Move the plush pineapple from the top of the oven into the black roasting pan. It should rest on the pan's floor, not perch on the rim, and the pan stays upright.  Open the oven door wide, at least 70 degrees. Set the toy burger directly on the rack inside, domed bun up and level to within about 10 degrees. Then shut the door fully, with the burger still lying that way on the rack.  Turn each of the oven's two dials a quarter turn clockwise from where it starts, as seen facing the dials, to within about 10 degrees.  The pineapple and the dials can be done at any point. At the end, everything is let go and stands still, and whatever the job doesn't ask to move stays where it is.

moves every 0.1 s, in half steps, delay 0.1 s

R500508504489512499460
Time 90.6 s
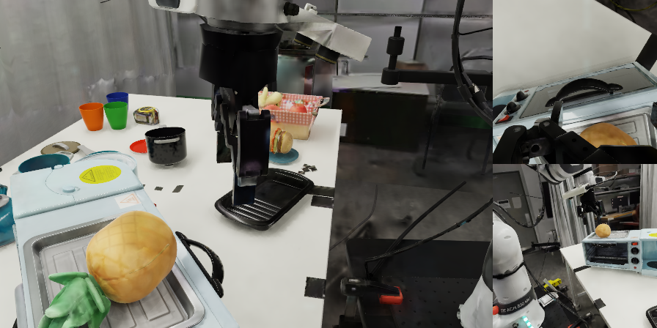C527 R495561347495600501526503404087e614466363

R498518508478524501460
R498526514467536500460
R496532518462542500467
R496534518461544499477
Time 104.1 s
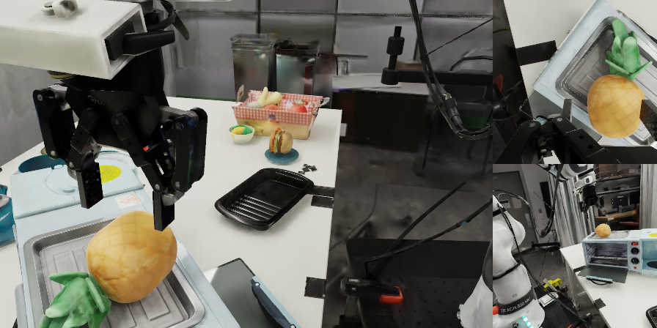C527 R472555322496600500407496535071e591466349

R457500489500504491500
R462500491502504492500
R469500495502502492500
R476502500504502491500
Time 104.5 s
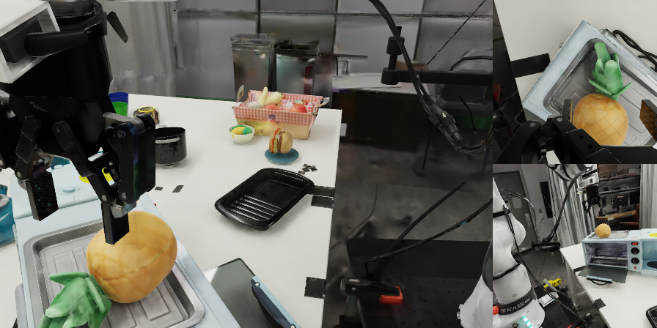C527 R464554317496600498407497536071e579466355

R483502503504502491500
R487504505503502493500
R489504504503502493500
R491504505505502494500
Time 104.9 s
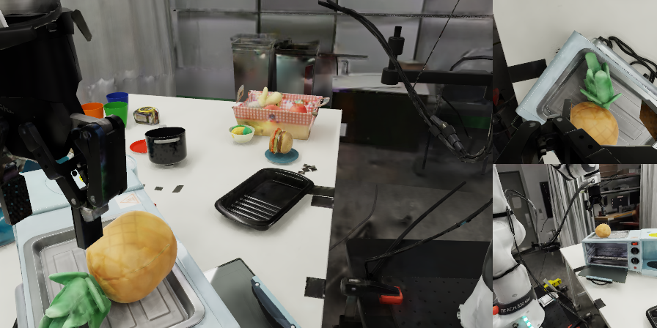C527 R460554316497600497407498536071e573468358

R494504504505502494500
R499506506506502492500
R504506511506502492500
R507506514508502493500
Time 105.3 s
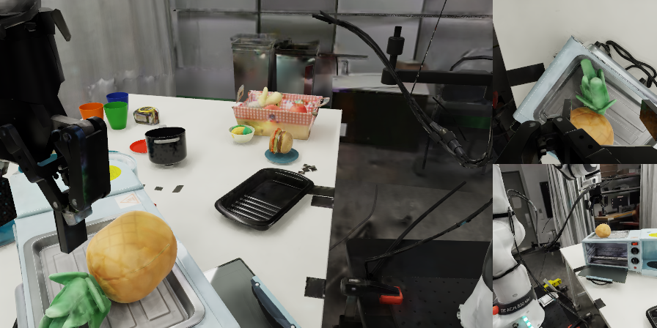C527 R458554314497600497407499536071e571468359

R508506517507502494500
R510506516507502494500
R510506516507502494500
R508504515506502496500
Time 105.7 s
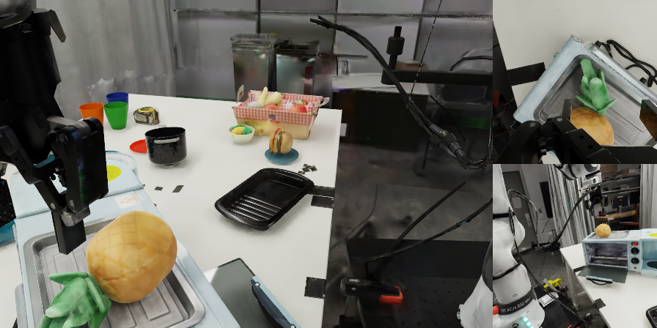C527 R458554314498600498407499537071e570469360

R504504511
R501502507
R500500504
hold
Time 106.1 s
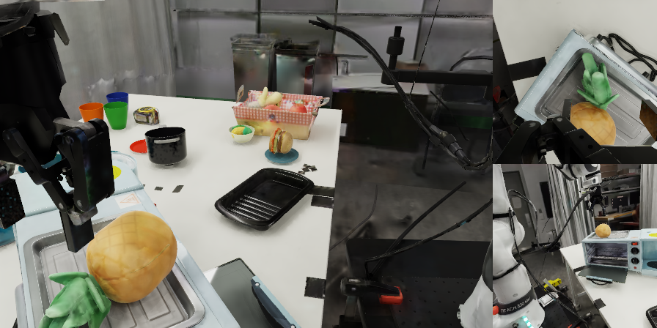C527 R459555316500600500407500537071e569469360

hold
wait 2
R501530507500496500500
R503558512500492500500
R505582518500490500500
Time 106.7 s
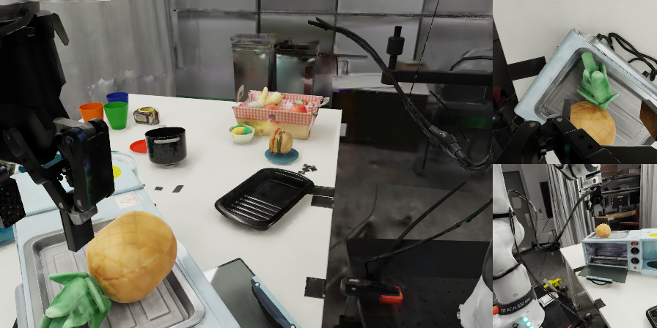C527 R459556317501600500407500537071e569469360

R501594516499488502500
R500590513499488502500
R500578509498488504500
R502558505498490504500
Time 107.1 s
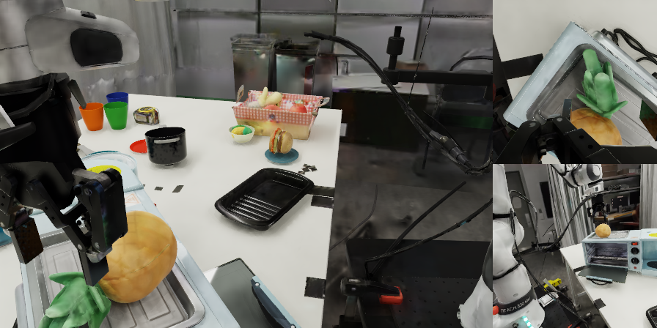C527 R459567318502600501407501535071e566470361

R501546503498492504500
R501538503500492504500
R499534502500492504500
R499532502500494504500
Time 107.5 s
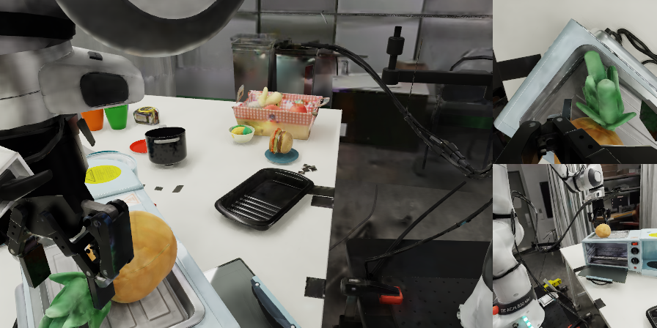C527 R459574319502600501406502534071e564471362

R499530502497496505500
R499530502497496505500
R501530503498496504500
R501526503
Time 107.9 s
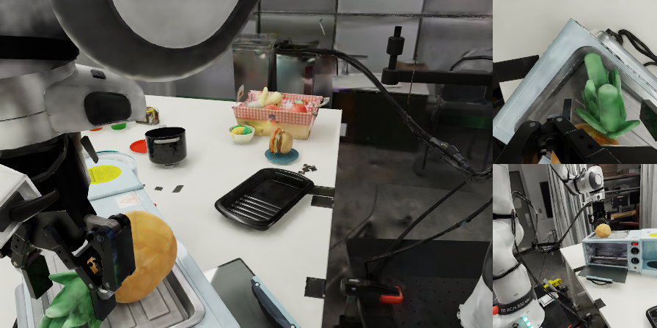C527 R459577319502600500406502533071e563472363

R500520500
R500514500499496506500
R500510500499498506500
R502508501
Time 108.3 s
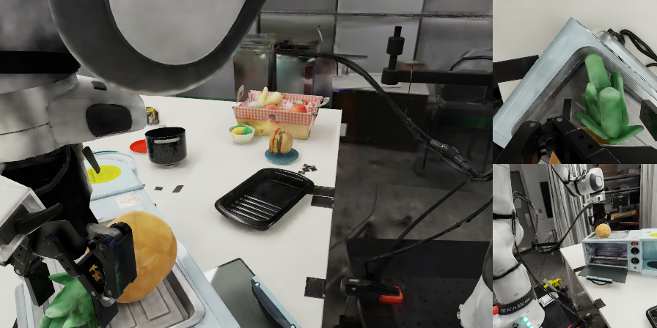C527 R459579319502600500406502533071e562472363

R501508503
R503506504
R504502506
R504498506
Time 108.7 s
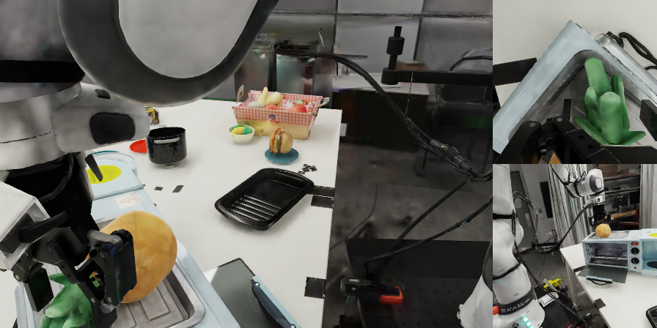C527 R459581318501600499405501532071e562472363

R504494506
R503494504
R501496503
hold
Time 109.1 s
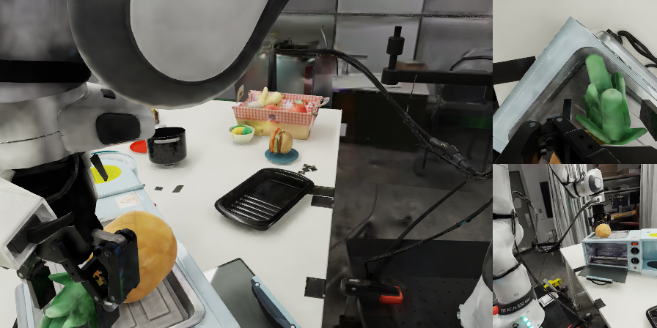C527 R459580319499600500405499532071e563471363

hold
hold
hold
hold
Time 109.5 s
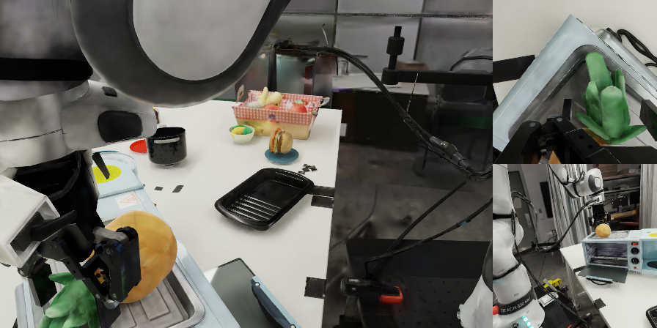C527 R459580319499600501405499532071e563471363

hold
hold
R500502496498500499460
R500502496498500499460
R500502496498500499460
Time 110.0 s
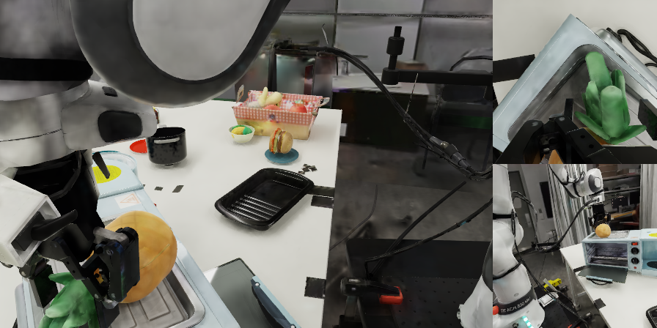C527 R459580319499600501405499532057e563471363

R500502496498500499460
R500502496498500499460
R500502496498500499463
R500502496498500499463
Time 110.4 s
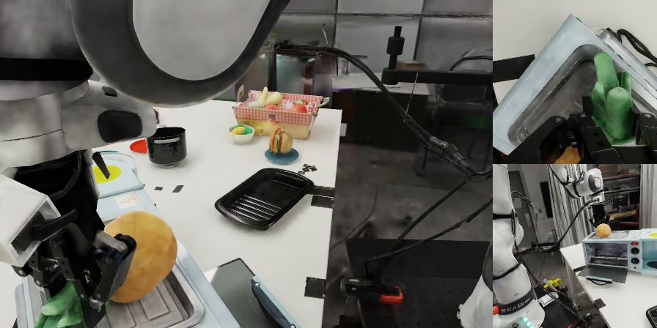C527 R459580319499600501405499532036e563471363

R500502496498500499463
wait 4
R502454505
R505408513
R514374542
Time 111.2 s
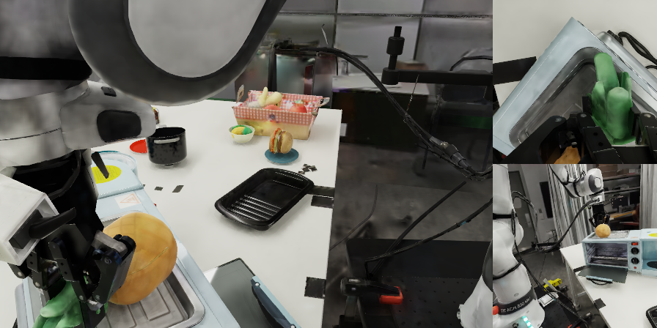C527 R459578318500600498405501532036e565471362

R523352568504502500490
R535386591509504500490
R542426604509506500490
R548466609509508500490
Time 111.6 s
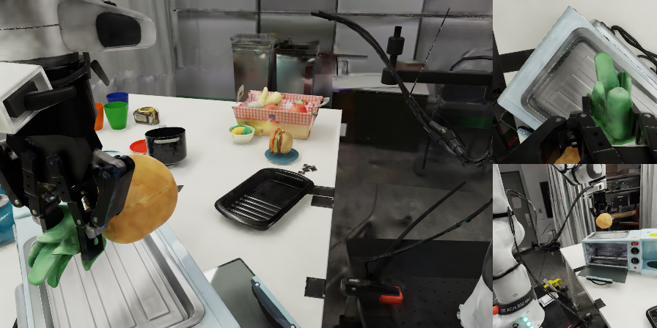C527 R460563326500600497405501533035e572468360

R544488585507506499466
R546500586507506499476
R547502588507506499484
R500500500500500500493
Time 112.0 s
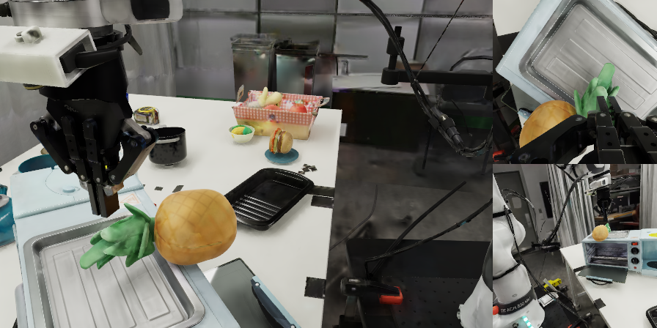C527 R464562339501600497406502535000e579466358

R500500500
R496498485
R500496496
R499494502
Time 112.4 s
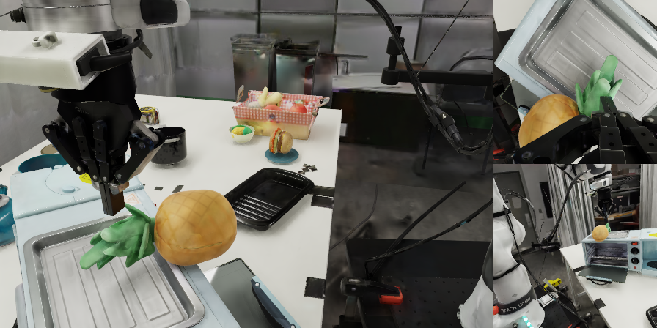C527 R464562338501600497406502535000e579466357

R499494502
R499478502506512507540
R499464502511524514540
R507460499515534520540
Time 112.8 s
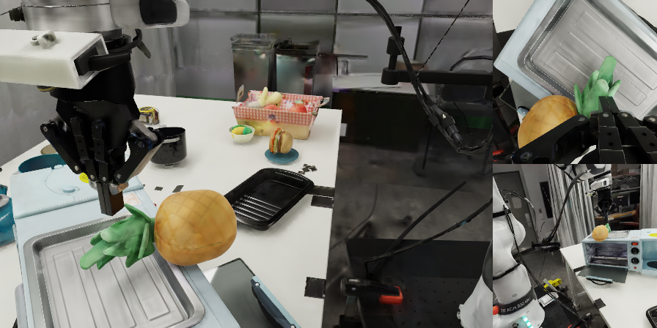C527 R463561338499600497407500537012e581466356

R518462500519540526540
R529474498522542528540
R539486501524544529539
R542494504525546527529
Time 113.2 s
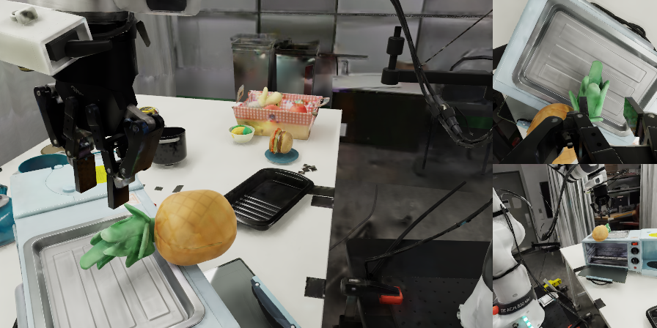C527 R463557336489599502414489551046e587465353

R540496508524546529519
R531498514521534521509
R528496515519532520500
R525496518519530520500
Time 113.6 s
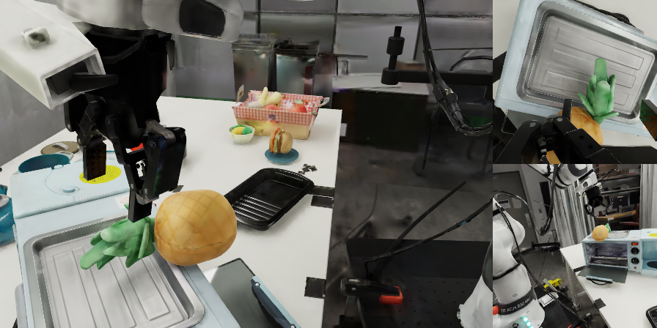C527 R468557334479597512426477563070e596466346

R521496516518530519500
R522496515518530522500e557524425
R522494515520532523500e561532412
R522494515520532523500
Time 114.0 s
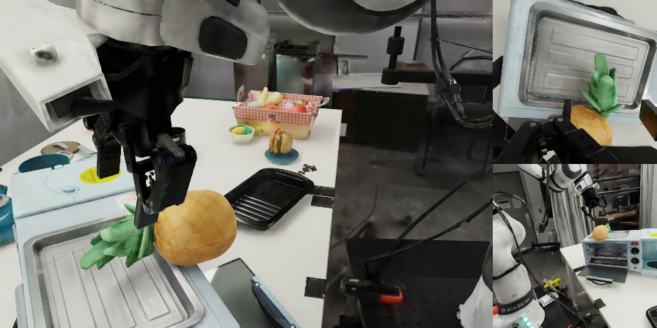C527 R470556333474595519436468570070e601467341

R519494516517526517500
R514494518512518512500e537526444
R507494519507512510500e525518461
R502496519504510506500
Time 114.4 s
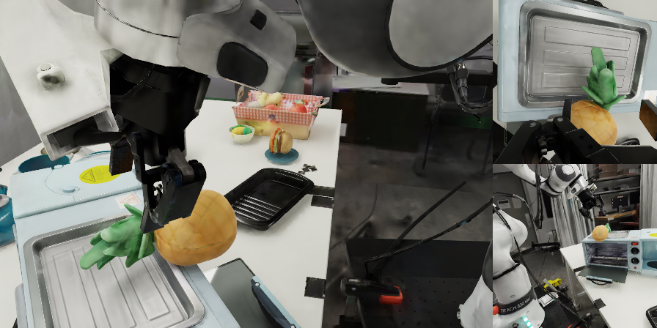C527 R472556333470592527445460573070e607470333

R501498516504508506500
R501498512505506504500
R501498507503504504500
hold
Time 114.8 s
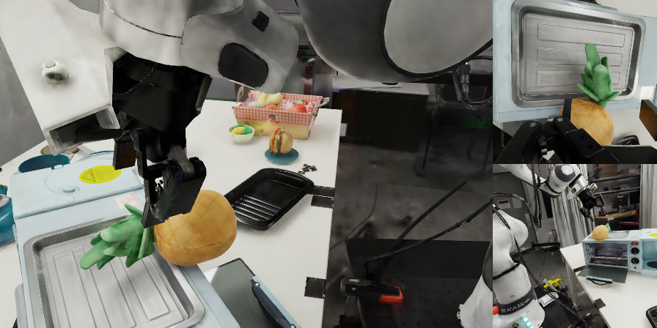C527 R472556335469591529447459574070e608471331

hold
hold
hold
hold
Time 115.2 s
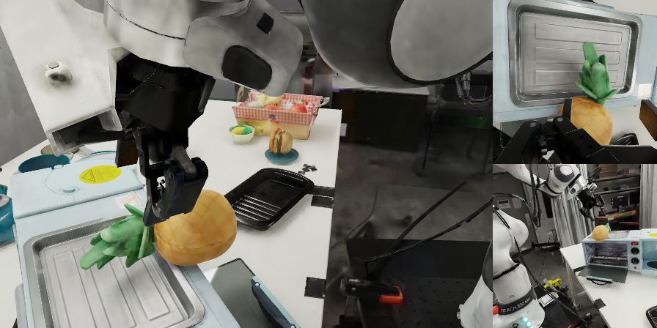C527 R472555335469590530448457574070e609472330

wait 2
R490528507
R482554514
R478568518498500499500e459502483
R475570519e456506477
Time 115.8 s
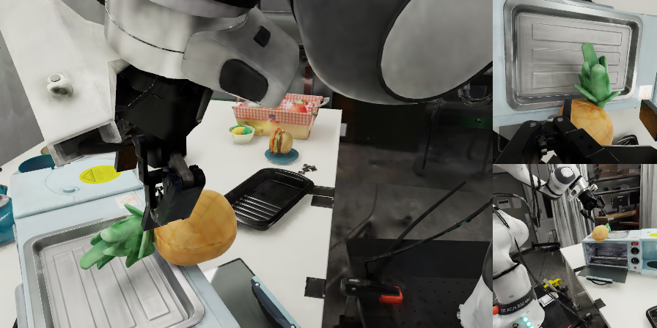C527 R471560337468590530449457575070e606472329

R477560516
R482546511
R487530505
R487524500498494499500e485514471
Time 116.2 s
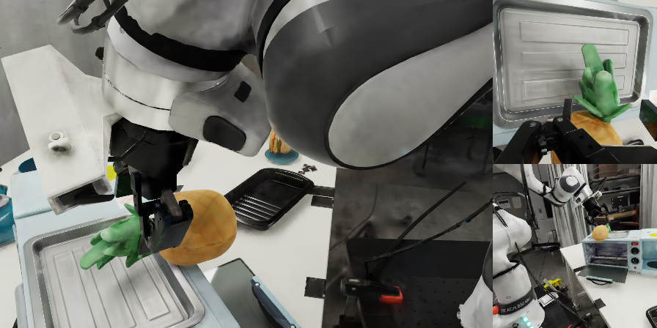C527 R468569340469590531451457576070e601473326

R487520499496494498500e487518465
R488518501501494498500
R489512506503494499500
R489510504504494500500
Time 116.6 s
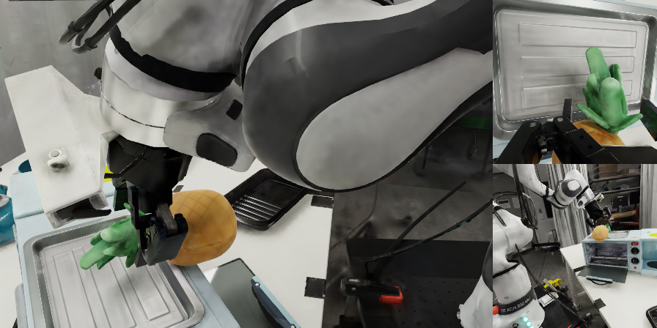C527 R467573340469591529451459577070e599474323

R490510502503492499500e496520467
R491508500503492499500e499522464
R493502501504492500500
R494494499506492501500
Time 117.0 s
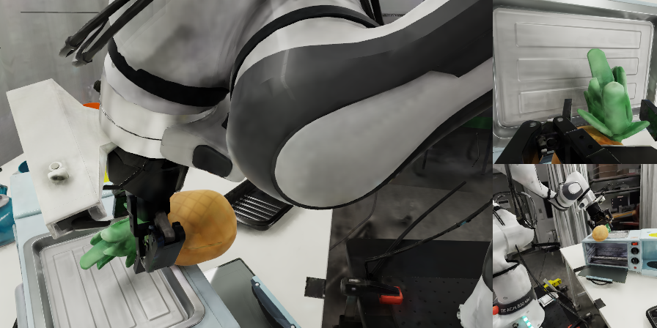C527 R466575341470591528451460577070e598476320

R495490496504492500500
R495490496503494499500
R495492496503494499500
R495492496
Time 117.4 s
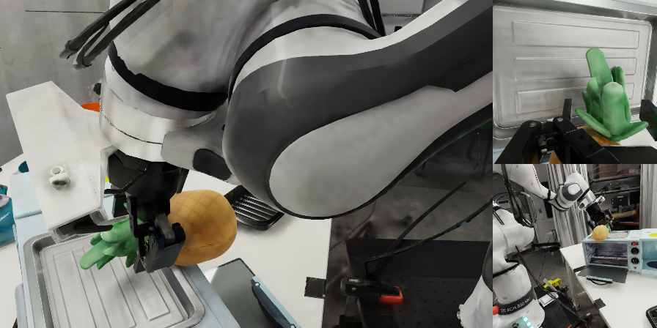C527 R466575341469590529450458576070e598477318

R496494494
R496494494
R498496495
R497496496
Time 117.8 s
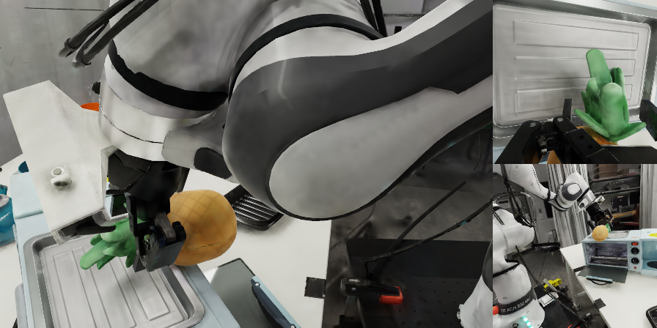C527 R466575341468590530449457575070e598478317

hold
hold
hold
hold
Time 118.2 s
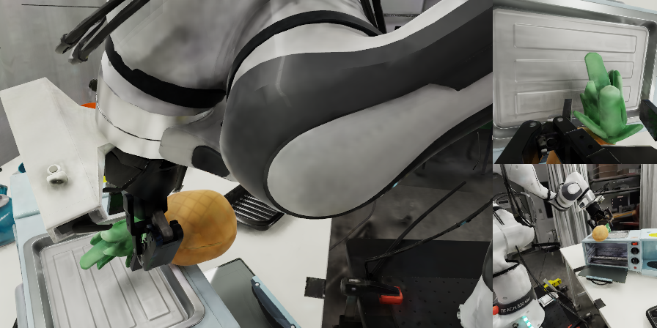C527 R465574341468590530449457575070e598478317

hold
hold
hold
R501502498498500499460
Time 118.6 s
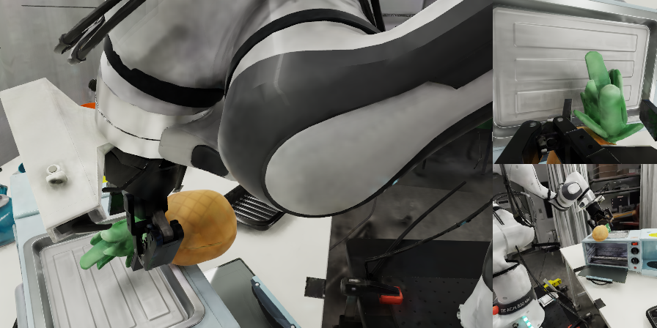C527 R466574341469590530449458575070e598478317

R501502498498500499460
R501502498498500499460
R501502498498500499460
R501500498499500502460
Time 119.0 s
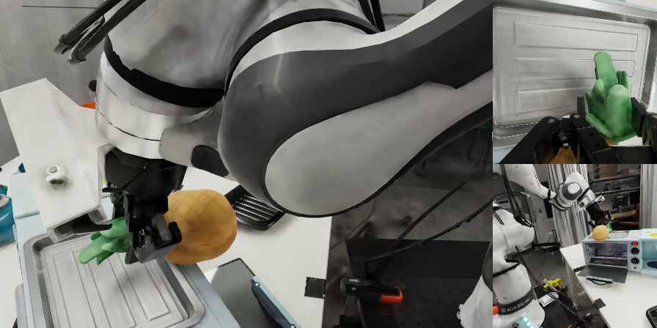C527 R466574341469590530449458575037e598478317

R501500498499500502463
R501500498499500502463
R500500500500500500463
hold
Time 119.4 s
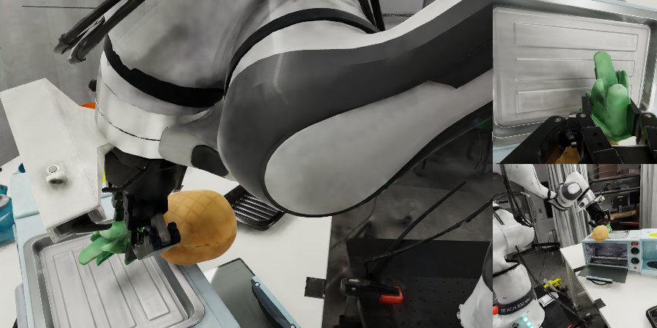C527 R466574341469590529449458575037e599477318

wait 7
R501474503
R503450508
R510428525498498499490
R516414541499496497490
R525436565498494495490e535494514
R533464580497492492490e525492516
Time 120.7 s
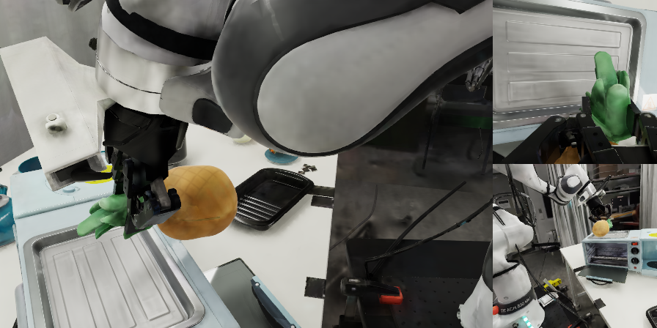C527 R466564345469591527448460576037e601476320

R536486583498492490490
R543506588496492489490
R545514587494490489490
R545520583493490488490
